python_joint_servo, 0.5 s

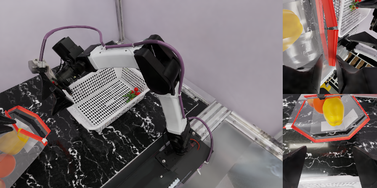R joints 22 108 85 -20 -62 -36, 373 -1 193, -1 95 -32, 100 -1 -3, 87. L joints -8 114 108 -71 47 -19, 362 124 206, 5 -74 -67, 7 -66 74, 25. Camera -126 2 698, 48 -42 -77, -66 -75 0
right.servo_j([0.385, 1.881, 1.488, -0.341, -1.077, -0.631])
right.gripper.move(0.087)
left.servo_j([-0.145, 1.985, 1.877, -1.242, 0.812, -0.328])
left.gripper.move(0.025)

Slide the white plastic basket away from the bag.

right.servo_j([0.286, 1.684, 1.428, -0.831, -0.962, -1.056])
right.gripper.move(0.072)
left.servo_j([-0.056, 1.936, 1.870, -1.285, 0.913, -0.294])
left.gripper.move(0.000)
